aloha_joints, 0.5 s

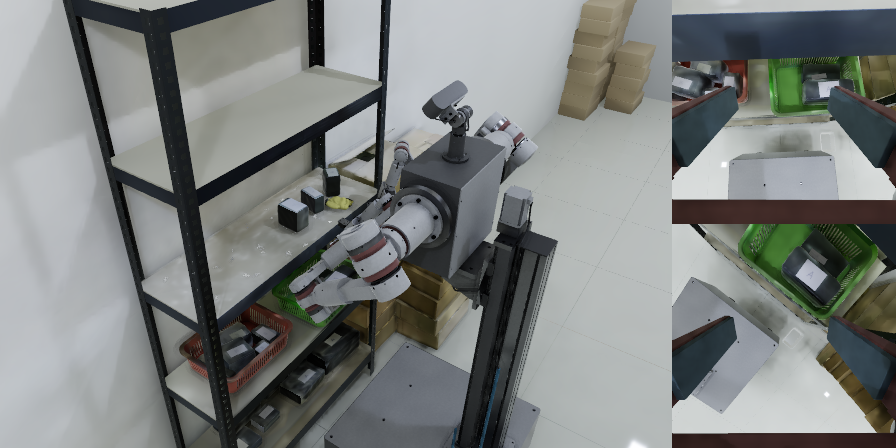R joints 119 -86 -102 -117 21 130 -13, 355 -198 -67, 20 15 -97, 63 -78 1, 77. L joints 40 101 -5 -108 -16 117 -91, 384 -12 -30, 58 -3 -82, -4 -100 1, 75. Camera -543 1270 1145, 48 -67 -56, -81 -59 0
[0.694, 1.768, -0.086, -1.879, -0.283, 2.050, -1.594, 0.96, 2.082, -1.494, -1.787, -2.047, 0.373, 2.273, -0.230, 0.98]

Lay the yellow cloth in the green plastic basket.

[0.858, 1.438, -0.042, -1.962, -0.191, 1.788, -1.517, 0.98, 2.364, -1.600, -1.711, -2.040, 0.271, 2.420, -0.016, 1.00]
